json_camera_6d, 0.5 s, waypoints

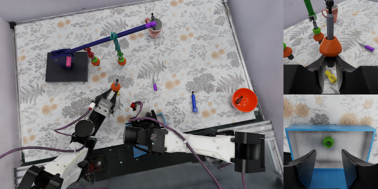R 18 141 805, -15 -23 96, 93 -36 6, 50. L -113 -19 759, 49 -86 13, 87 50 4, 18. Camera 883, 0 -18 -98
{"right": {"position": [0.018, 0.141, 0.805], "rotation": [-0.329, -0.907, -0.264, 0.933, -0.356, 0.062], "gripper": 0.050}, "left": {"position": [-0.113, -0.019, 0.759], "rotation": [0.094, -0.094, -0.991, 0.867, 0.497, 0.035], "gripper": 0.018}}

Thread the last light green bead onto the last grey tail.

{"right": {"position": [0.010, 0.143, 0.821], "rotation": [-0.306, -0.913, -0.271, 0.937, -0.340, 0.086], "gripper": 0.051}, "left": {"position": [-0.113, -0.019, 0.759], "rotation": [0.094, -0.095, -0.991, 0.867, 0.497, 0.035], "gripper": 0.000}}
